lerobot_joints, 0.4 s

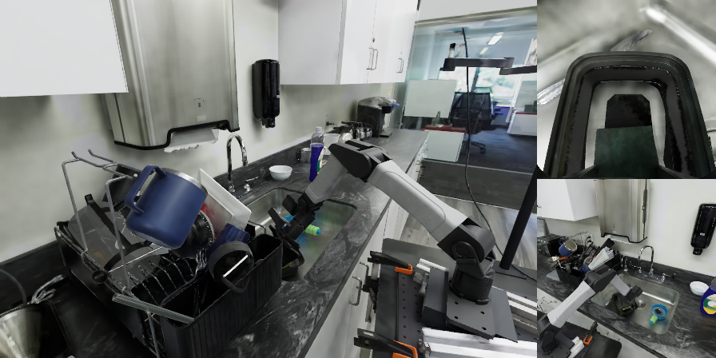R joints -18 155 97 -13 -42 -61, 498 -70 35, 44 56 -70, 78 -63 -1, 62. Camera 97 573 620, 53 -77 -35, -82 -57 -1
{"j1.pos": -17.8, "j2.pos": 154.7, "j3.pos": 97.2, "j4.pos": -13.0, "j5.pos": -41.9, "j6.pos": -61.3, "grip.pos": 84}

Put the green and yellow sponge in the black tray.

{"j1.pos": -17.8, "j2.pos": 154.8, "j3.pos": 97.2, "j4.pos": -13.0, "j5.pos": -41.9, "j6.pos": -61.2, "grip.pos": 100}
